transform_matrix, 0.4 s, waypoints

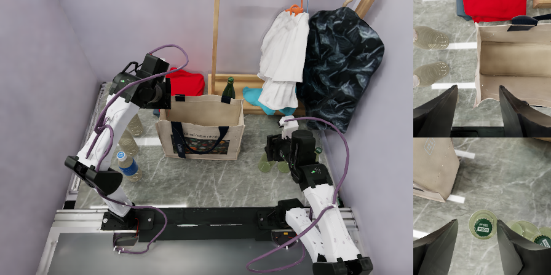R 233 -259 194, 81 19 -55, 23 -97 0, 55. L 337 169 323, 64 2 -77, -1 -100 -4, 56. Camera -176 10 961, 51 -1 -86, -1 -100 1
right matrix: 0.536 0.235 0.811 0.233 0.133 -0.972 0.193 -0.259 0.833 0.004 -0.553 0.194; gripper: 0.055
left matrix: 0.771 -0.011 0.636 0.337 -0.035 -0.999 0.024 0.169 0.636 -0.041 -0.771 0.323; gripper: 0.056

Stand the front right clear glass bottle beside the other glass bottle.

right matrix: 0.569 0.232 0.789 0.206 0.139 -0.973 0.186 -0.264 0.811 0.004 -0.585 0.227; gripper: 0.056
left matrix: 0.767 -0.018 0.641 0.337 -0.034 -0.999 0.012 0.169 0.640 -0.031 -0.767 0.322
